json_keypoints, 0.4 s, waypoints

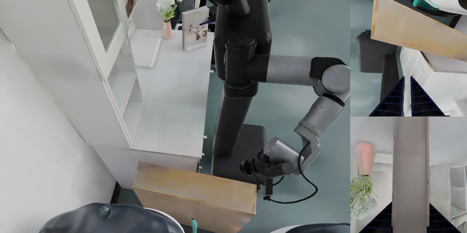R 188 -516 176, 79 45 -42, -50 87 -1, 38. L -93 426 123, 25 -14 -96, 93 30 20, 13. Camera 105 837 1069, 12 -56 -82, -99 -15 -4
{"right": {"points": [93.6, -570.2, 226.0, 202.7, -541.2, 176.1, 173.9, -491.1, 175.8]}, "left": {"points": [-122.6, 442.9, 237.9, -77.3, 431.0, 126.1, -108.2, 421.1, 119.6]}}

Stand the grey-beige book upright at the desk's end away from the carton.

{"right": {"points": [92.8, -569.8, 224.3, 191.9, -524.0, 173.5, 181.9, -506.7, 173.6]}, "left": {"points": [-215.5, 445.5, 159.5, -188.3, 448.7, 42.2, -198.0, 431.2, 41.2]}}
